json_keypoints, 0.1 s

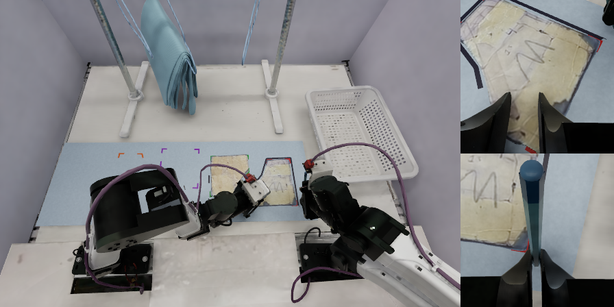R 155 -233 45, 62 12 -77, 20 -98 1, 7. L 182 -109 22, 49 -83 -26, -86 -51 1, 24. Camera -10 7 692, 44 -3 -90, -1 -100 3
{"right": {"points": [80.8, -247.2, 137.5, 152.7, -220.1, 44.4, 158.0, -246.5, 44.7]}, "left": {"points": [122.9, -9.2, 53.3, 163.4, -120.1, 22.7, 201.1, -97.5, 22.2]}}

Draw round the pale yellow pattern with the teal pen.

{"right": {"points": [84.0, -247.0, 148.6, 155.3, -224.3, 54.3, 159.2, -243.9, 54.6]}, "left": {"points": [123.8, -9.7, 62.0, 164.7, -121.6, 35.6, 202.3, -99.0, 34.8]}}
